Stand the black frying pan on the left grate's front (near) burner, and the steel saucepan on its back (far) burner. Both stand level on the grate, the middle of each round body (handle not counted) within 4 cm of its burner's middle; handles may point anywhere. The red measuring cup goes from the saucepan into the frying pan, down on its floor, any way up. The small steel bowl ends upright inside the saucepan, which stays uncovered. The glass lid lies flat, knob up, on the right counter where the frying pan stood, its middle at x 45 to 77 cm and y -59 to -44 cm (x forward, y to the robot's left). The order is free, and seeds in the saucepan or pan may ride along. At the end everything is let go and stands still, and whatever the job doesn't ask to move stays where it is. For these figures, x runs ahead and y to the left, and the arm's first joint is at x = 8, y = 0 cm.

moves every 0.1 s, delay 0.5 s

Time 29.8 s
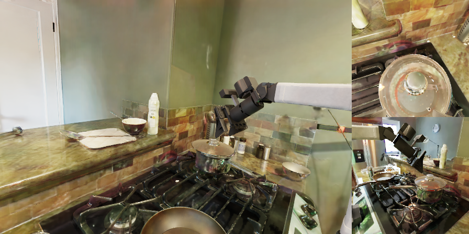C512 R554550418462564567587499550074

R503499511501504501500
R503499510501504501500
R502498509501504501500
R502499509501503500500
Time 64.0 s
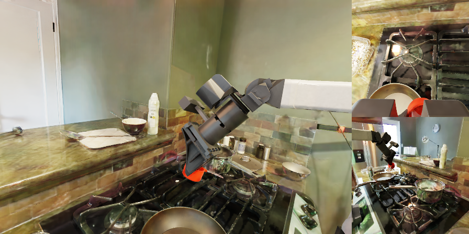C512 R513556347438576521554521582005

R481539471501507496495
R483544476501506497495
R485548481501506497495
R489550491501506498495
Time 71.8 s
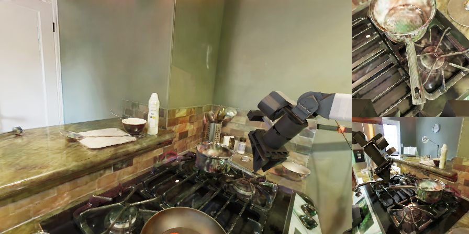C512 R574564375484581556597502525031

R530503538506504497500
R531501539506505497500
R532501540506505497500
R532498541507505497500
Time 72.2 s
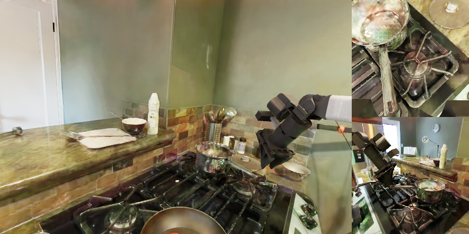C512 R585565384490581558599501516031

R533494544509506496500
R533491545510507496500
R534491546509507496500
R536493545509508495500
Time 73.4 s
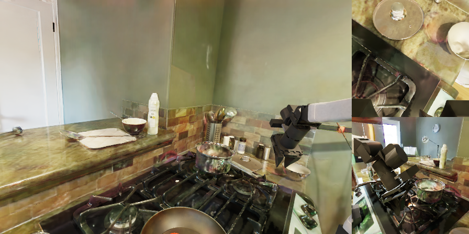C512 R615576411510583555599495490031

R532493531506506493500
R528493526505505494500
R525492524505504494500
R526493524505504494500
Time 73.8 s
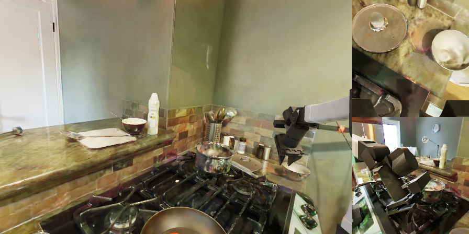C512 R626578421517582554598492481031

R524495519504504495500
R522495517503503495500
R520493517504503495500
R518493515504502495500
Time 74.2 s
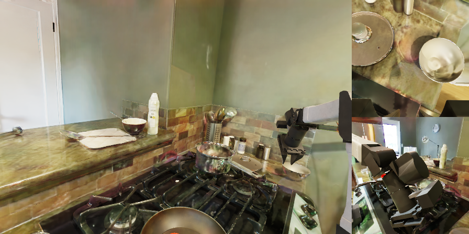C512 R633579428522582554596490475031

R517494513503502495500
R517494513503502495500
R517494514503502495500
R515494511503502495500
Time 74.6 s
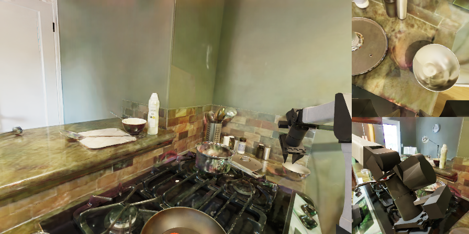C512 R638580432524581553595490472031

R513494508502502496500
R512494506502502496500
R511494506502501496500
R511494505502501496500
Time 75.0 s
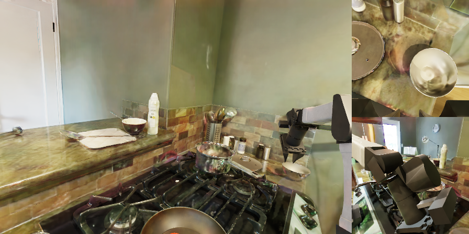C512 R640580434525581553595489471031

R511495505502501496500
R510495505502501496500
R507496505502501497500
R503497505
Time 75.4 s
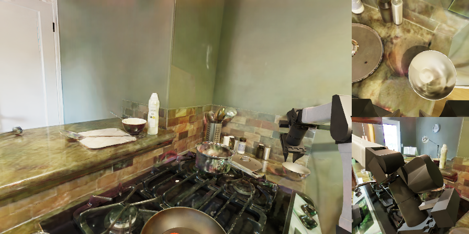C512 R641580435526580554595489470031

R501498504
R500498503
R499499502
hold
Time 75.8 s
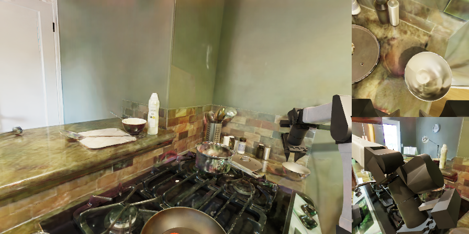C512 R643580435528580553594487470031

hold
hold
hold
R499506510501497497500
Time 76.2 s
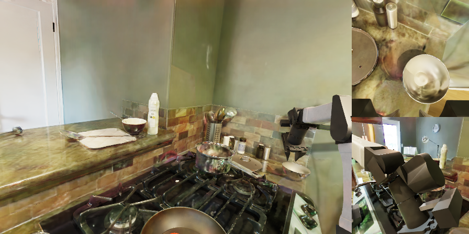C512 R644579436530578554594486469031

R500511520502495494500
R503518528503493492500
R502521532503492490500
R502521531504492491500
R503518529505493491500
R504511522505495493500
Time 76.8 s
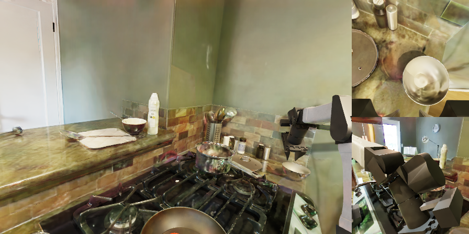C512 R644579438531577556594485469031

R504512515503497495500
R503514509502498497500
R502517506
R502519503
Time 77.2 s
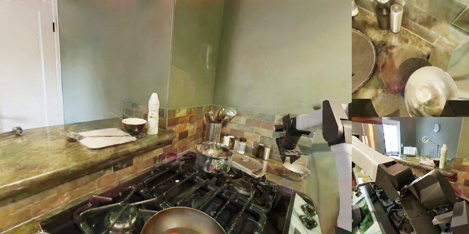C512 R646588446532574558594478476031

R502520500
R501517498
R500517497
R500517497
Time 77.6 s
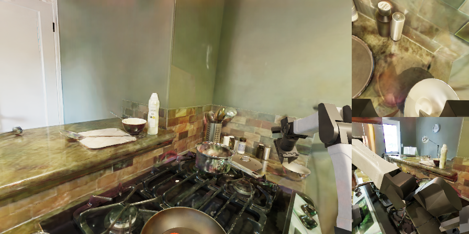C512 R648590451534570563594475477031

R500519497
R500520496497499500500
R500518495497499500500
R500515494497500501500
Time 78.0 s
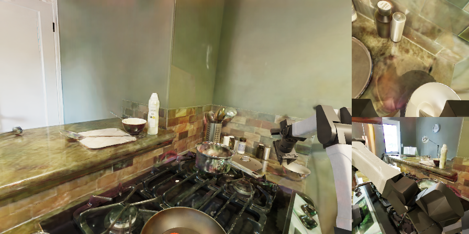C512 R648593453534569564594474477031

R500512495
R500511495
R500511495
R500510495
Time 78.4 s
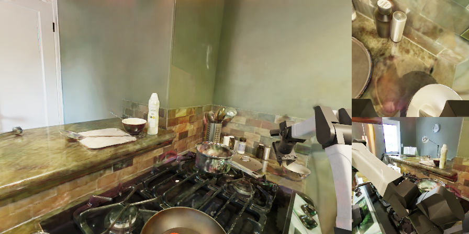C512 R648595454534568564594474478031

R500510495
R500508495
R500505497
hold
hold
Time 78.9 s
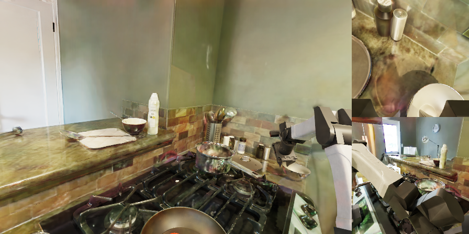C512 R648596453534569564594474478031

hold
hold
hold
R499499500500499500469
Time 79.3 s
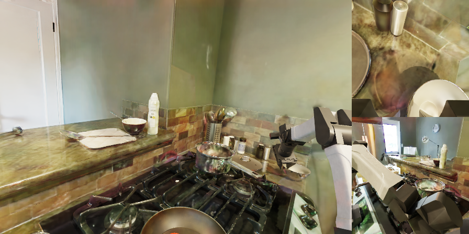C512 R649598452534570562594474478031

R499499500500499500469
R500499500500500500483
hold
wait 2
R500489500
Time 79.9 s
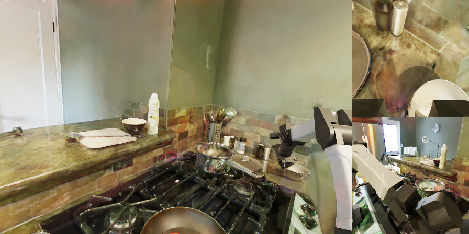C512 R648598452534570563594474479010

R500479500
R500463500
R500449500
R500438500
R500432499
R500443499503500499500
R500457498503500499498
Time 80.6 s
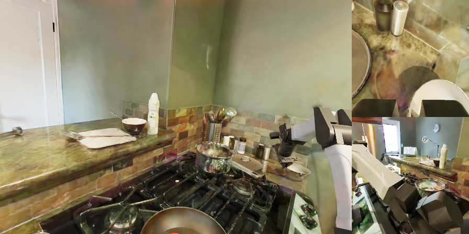C512 R648597452534571562594474479003

R499472495
R500477495
R501474499504500498498
R502472501505500498498
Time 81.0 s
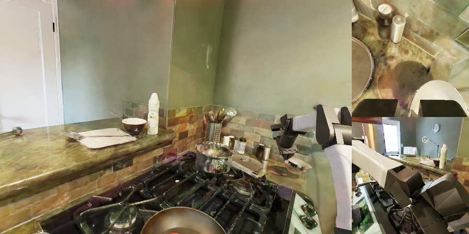C512 R648586453533572561594474479002

R502472502506500498498
R502474503506500498498
R502480504505500498498
R502491503502500498498
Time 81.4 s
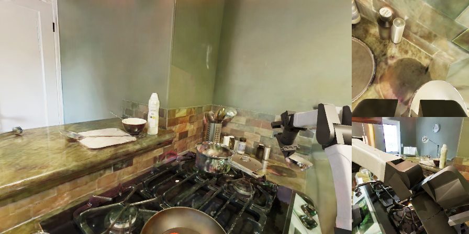C512 R648584452532574559595475480002

R502502502
R501508500
R501509500
R501508500
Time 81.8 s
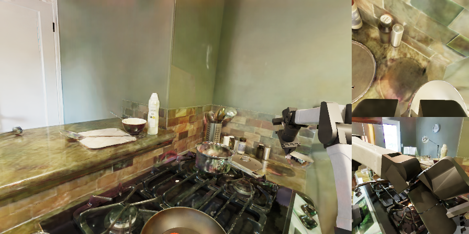C512 R648578452533572562595475479002

R501508500
R500508500
R500508500
R500508500
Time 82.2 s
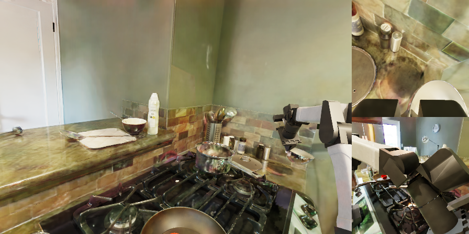C512 R648575453533570563594474479002

R499508501
R499508501
R499507501
R499504500
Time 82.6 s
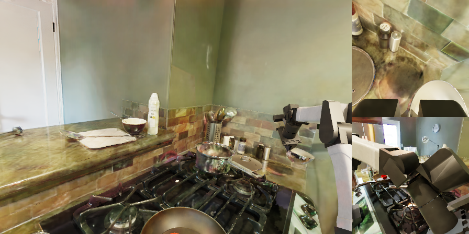C512 R649575452534570563594474479002

hold
hold
hold
R488496497501498501498
R478492494500496501498
